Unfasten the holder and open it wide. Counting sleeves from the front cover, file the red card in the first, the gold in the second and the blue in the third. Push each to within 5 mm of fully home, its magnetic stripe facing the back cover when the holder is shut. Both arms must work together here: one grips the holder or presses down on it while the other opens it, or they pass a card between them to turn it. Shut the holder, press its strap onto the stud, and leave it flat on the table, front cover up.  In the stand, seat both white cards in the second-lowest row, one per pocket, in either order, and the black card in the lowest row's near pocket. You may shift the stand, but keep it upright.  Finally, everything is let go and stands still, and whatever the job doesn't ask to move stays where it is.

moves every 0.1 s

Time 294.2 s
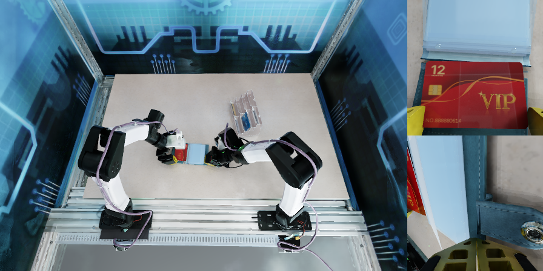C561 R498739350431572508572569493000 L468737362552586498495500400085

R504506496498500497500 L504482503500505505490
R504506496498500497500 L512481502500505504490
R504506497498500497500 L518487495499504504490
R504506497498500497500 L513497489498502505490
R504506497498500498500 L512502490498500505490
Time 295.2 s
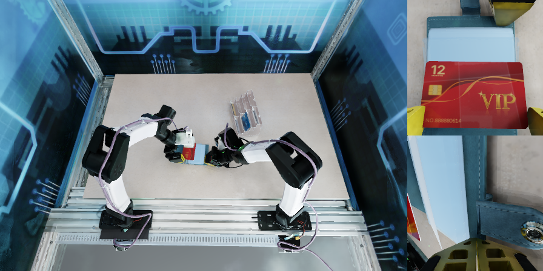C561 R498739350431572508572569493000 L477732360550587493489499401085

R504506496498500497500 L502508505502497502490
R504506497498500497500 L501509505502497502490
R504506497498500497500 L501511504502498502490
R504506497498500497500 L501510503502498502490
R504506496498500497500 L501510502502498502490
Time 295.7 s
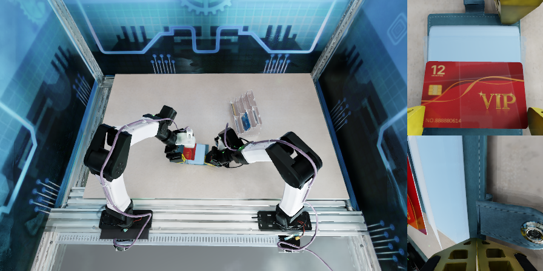C561 R498739350431572508572569493000 L478734361550587494489499401085

R504506497498500497500 L500510501502498502490
R504506497498500497500 L500511500501498502490
R504506497498500497500 L499513498500498503490
R504506496498500497500 L499512497500498503490
R504506496498500497500 L498511497500498503490
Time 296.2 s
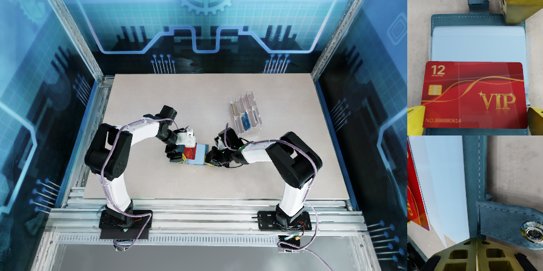C561 R498739350431572508572569493000 L478734362550586495489500401085

R504506497498500497500 L498510497500498503490
R504506496498500497500 L498510497500498503490
R504506496498500497500 L498510497500498503490
R504506497498500497500 L498509497500498503490
R504506497498500497500 L498508497500498503490
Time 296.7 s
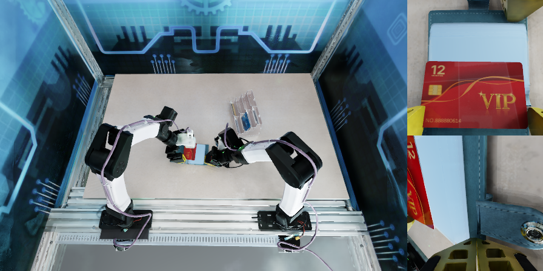C561 R498739350431572508572569493000 L478736362549587495490500401085

R504506496498500497500 L499505498
R504506497498500497500 L499504499
R504506496498500497500 L498503499
R504506496498500497500 L497503498
R504506497498500497500 L497503498
R504506496498500497500 L499498499
R504506496498500497500 L500493500
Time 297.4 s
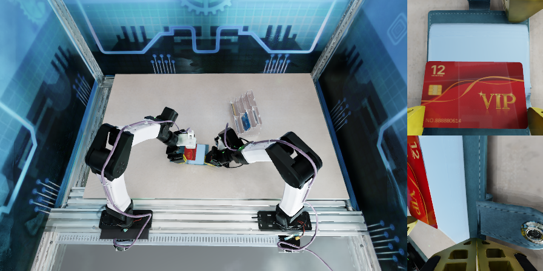C561 R498739350431572508572569493000 L478736362549587496491500400085

R504506496498500497500 L500493500
R504506497498500497500 L500493502
R504506497498500497500 L500493502
R504506496498500497500 L500493502
R504506496498500497500 L500493502
R504506497498500497500 L500493502
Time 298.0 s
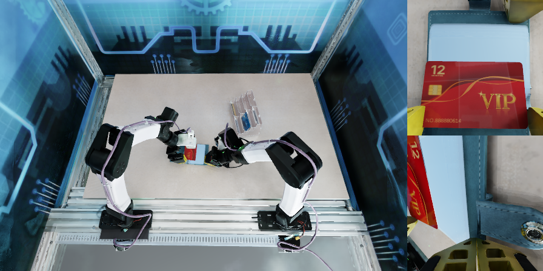C561 R498739350431572508572569493000 L478736362549587496491500400085

R504506497498500497500 L500493502
R504506497498500498500 L500494501
R504506497498500498500 L500494501
R504506496498500497500 L501495501
R504506496498500497500 L501495501
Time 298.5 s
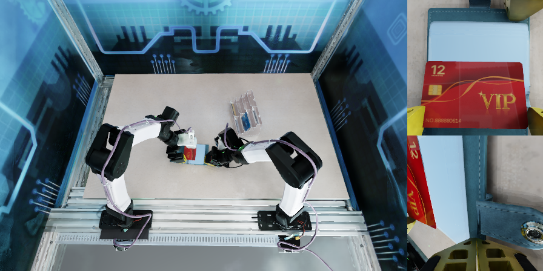C561 R498739350431572508572569493000 L478736362546588495491499400085

R504506497498500497500 L502495501
R504506497498500497500 L502496502
R504506496498500497500 L502496502
R504506496498500497500 L502496502
R504506497498500497500 L502496502
R504506497498500497500 L502496502
R504506496498500498500 L502496502
R504506496498500497500 L501498501
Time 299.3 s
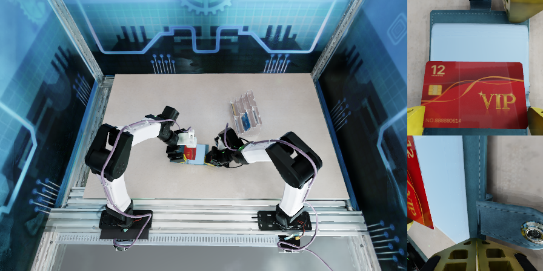C561 R498739350431572508572569493000 L478735362547588496491500400085

R504506496498500497500
R504506496498500497500
R504506497498500498500
R504506496498500497500
R504506496498500497500
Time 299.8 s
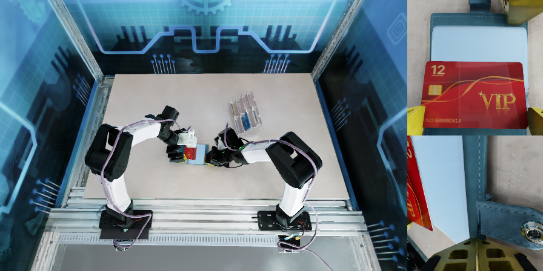C561 R498739350431572508572569493000 L479735362548588496491500400085

R504506497498500497500
R504506497498500497500 L497500500
R504506496498500497500 L493500499
R504506497498500497500 L489501498
R504506497498500497500 L486502497
R504506496498500497500 L481505496
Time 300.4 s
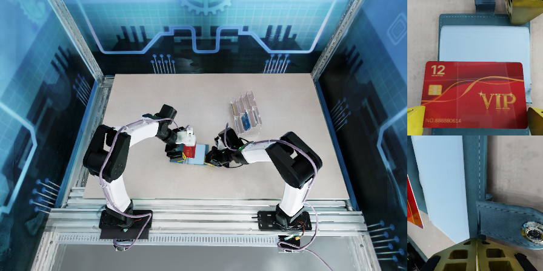C561 R498739350431572508572569493000 L477733364549587498492502400085

R504506496498500497500 L478507494
R504506496498500497500 L482508492498502501490
R504506496498500497500 L483508491497502502490
R504506497498500497500 L485508489497503502490
R504506496498500497500 L484508489497502502490
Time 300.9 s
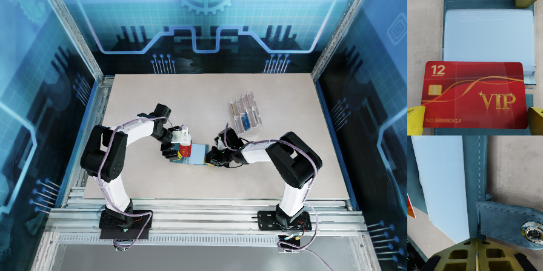C561 R498739350431572508572569493000 L472733365549587499492504400085

R504506496498500497500 L485508489496501501490
R504506497498500497500 L489510489496501501490
R504506496498500497500 L492511489496502501490
R504506496498500497500 L494513488496502502490
R504506496498500497500 L494514489496501502490
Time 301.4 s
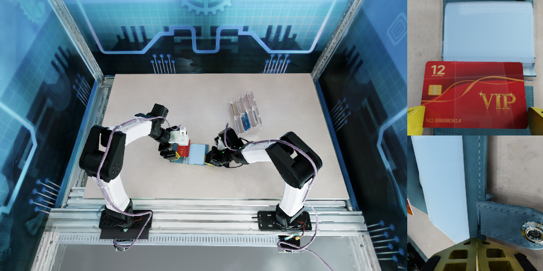C561 R498739350431572508572569493000 L471733365549587499491504400085

R504506497498500497500 L495514489496501502490
R504506496498500497500 L496513490496501502490
R504506496498500497500 L497513491497501502490
R504506496498500497500 L498513491497501502490
R504506496498500497500 L498513491497501502490
R504506497498500497500 L497512492497500502490
R504506497498500497500 L497512492496500502490
R504506496498500497500 L497512492496500502490
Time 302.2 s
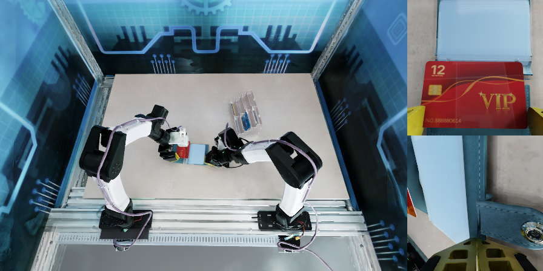C561 R498739350431572508572569493000 L470734364549587498491503400085

R504506496498500497500 L497511493497500502490
R504506496498500497500 L498509495
R504506497498500497500 L499508497
R504506496498500497500 L500505500
R504506497498500497500 L500504500
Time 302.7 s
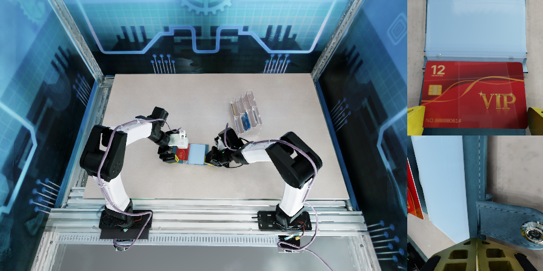C561 R498739350431572508572569493000 L470736362548588496491500400085

R504506497498500497500 L500502501
R504506496498500497500
R504506496498500497500
R504506496498500497500
R504506497498500497500
R504506497498500497500
R504506496498500497500
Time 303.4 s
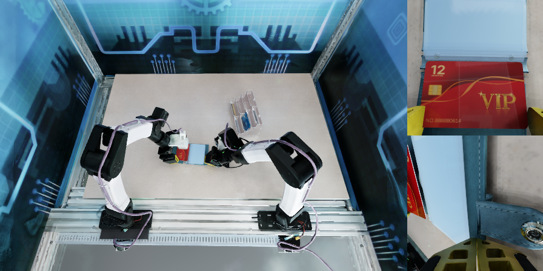C561 R498739350431572508572570493000 L470737362548588496491500400085

R504506496498500497500
R504506497498500497500
R504506497498500497500 L501499502500500499490
R504506497498500497500 L501498502
R504506497498500497500 L501498502
R504506496498500497500 L501497503
R504506496498500497500 L502497503
R504506497498500497500 L502497503
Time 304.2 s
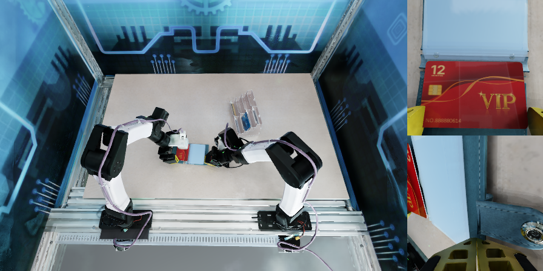C561 R498739350431572508572570493000 L470737362547588495491500400085

R504506497498500497500 L501497503
R504506497498500497500 L501498502
R504506497498500497500
R504506496498500497500
R504506496498500497500
R504506496498500497500
R504506497498500497500
R504506497498500497500 L501499499
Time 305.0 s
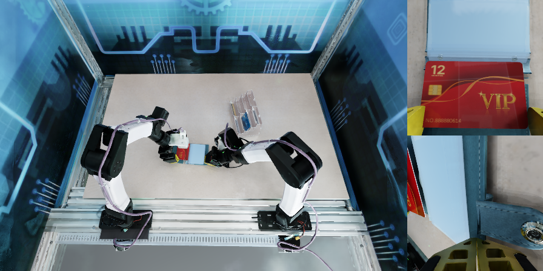C561 R498739350431572508572570493000 L470736363548588496491500400085

R504506496498500497500
R504506496498500497500
R504506496498500497500
R504506497498500497500
R504506496498500497500
R504506496498500497500
R504506497498500497500
R504506496498500497500
R504506496498500497500
R504506496498500497500
R504506497498500497500 L501499499
R504506496498500497500 L502500498500501500490
R504506497498500497500 L504500497
R504506496498500497500 L505500496500502500490
R504506496498500497500 L505500496
R504506496498500497500 L504500496
R504506497498500497500 L503500497
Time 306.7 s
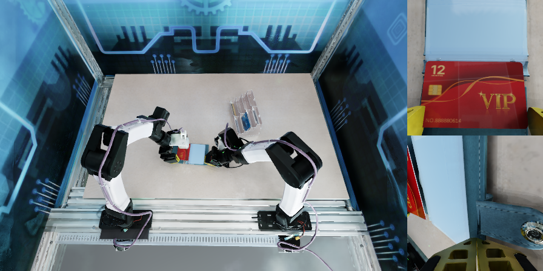C561 R498739350431572508572570493000 L471736362548587495490500400085

R504506497498500497500 L503500498
R504506496498500497500 L503500498
R504506497498500497500 L502500498
R504506496498500497500 L501499499
R504506496498500497500
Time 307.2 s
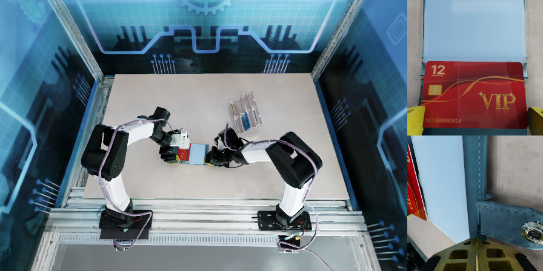C561 R498739350431572508572570493000 L471736362548588495489500401085

R504506496498500497500
R504506496498500497500
R504506496498500497500 L502500500500500499490
R504506497498500497500 L504500500500499498490
R504506497498500497500 L506501500500499497490
R504506496498500497500 L507502499500498496490
R504506497498500497500 L506502499500498496490
R504506496498500497500 L504502499499498497490
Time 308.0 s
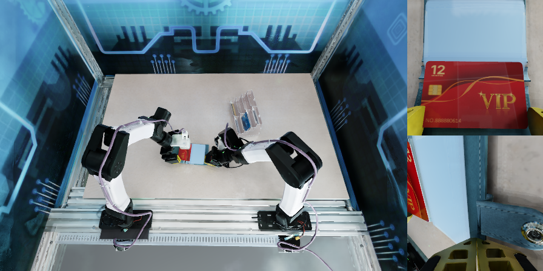C561 R498739350431572508572570493000 L472736362549587496490501401085

R504506496498500497500 L503501499499498497490
R504506496498500497500 L503501498499499497490
R504506496498500497500 L502501498
R504506496498500497500 L500501498
R504506496498500497500 L500501498
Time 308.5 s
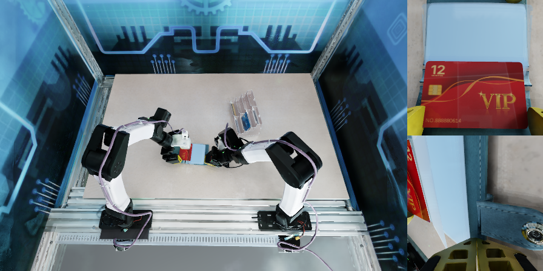C561 R498739350431572508572570493000 L473737362551586496491501400085

R504506496498500497500 L500500498
R504506496498500497500 L499500498
R504506496498500497500
R504506496498500497500
R504506496498500497500
R504506496498500497500
R504506496498500497500
R504506496498500497500
R504506496498500497500 L498500500
R504506496498500497500 L497500500
R504506496498500497500 L497500499
R504506497498500497500 L498500499500500498490
R504506496498500497500 L498501499500500497490
R504506496498500497500 L498502500500500495490
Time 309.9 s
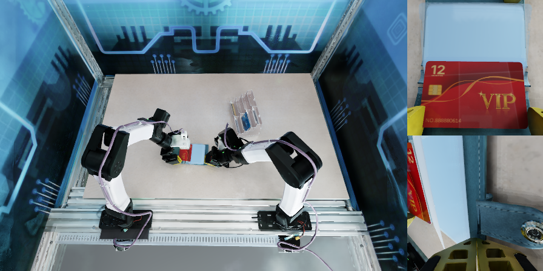C561 R498739350431572508572570493000 L473737361553585495492500400085

R504506496498500497500 L499501500500501495490
R504506496498500497500 L499501501500501494490
R504506497498500497500 L500502501501501494490
R504506496498500497500 L501503501500501493490
R504506496498500497500 L501503501500501493490
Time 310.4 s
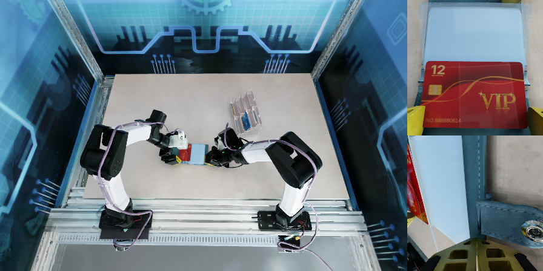C561 R498739350431572508571570493000 L472737361559581495492500400085

R504506497498500497500 L501503501500502493490
R504506496498500497500 L501504501500502493490
R504506496498500497500 L502504501500501492490
R504506496498500497500 L502504500500501492490
R505506496498500497500 L502503500500501494490
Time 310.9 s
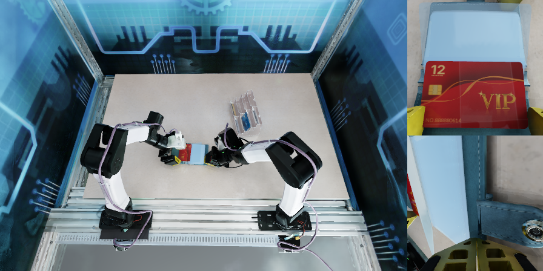C561 R498739350431572508571570494000 L472738361565576495492500400085

R504506497498500497500 L502502501500502496490
R504506496498500497500 L502502501
R504506496498500497500 L501502501
R505506496498500497500
R505506496498500497500
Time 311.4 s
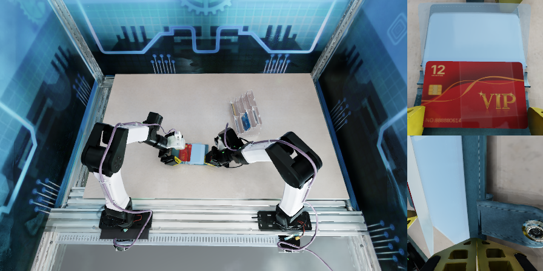C561 R498739350431572508571570494000 L473738361567574494491500400085

R504506496498500497500
R504506496498500497500
R504506496498500497500
R504506496498500497500 L500499502
R505506496498500497500 L499499502
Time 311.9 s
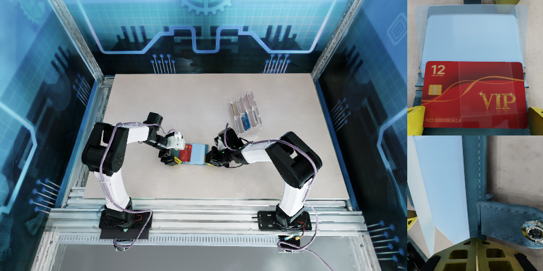C561 R498739350431572508571570494000 L473738361568573493490500401085

R504506496498500497500 L499499502
R504506496498500497500 L499499502
R505506497498500497500 L499500502
R505506496498500497500 L499500502
R504506496498500497500 L499500502
R505506496498500497500 L499500502
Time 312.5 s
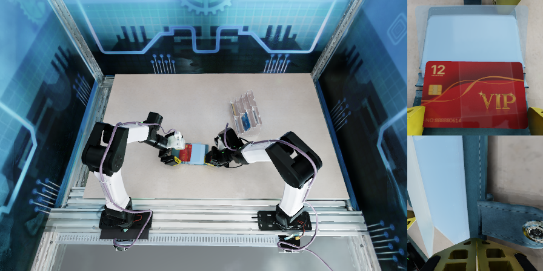C561 R498739350431572508571570494000 L473738361568573493490500401085

R505506496497500497500 L499501502
R505506496498500497500 L499501502
R505506496498500497500
R505506496498500497500
R505506496497500497500
R505506496497500497500
R505506496498500497500
R505506496498500497500
R505506496497500497500
R505506496497500497500
R505506496498500497500
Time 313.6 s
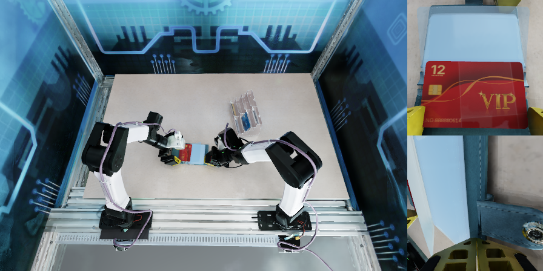C561 R498739350431572508571570494000 L473738361567574493490500400085

R505506496498500497500
R504506496497500497500
R505506496497500497500 L500500500501499502490
R505506496498500497500 L499500500501499504490
R505506496498500497500 L497500500501499505490
R505506496497500497500 L496499500501500506490
R505506496498500497500 L496497501502501507490
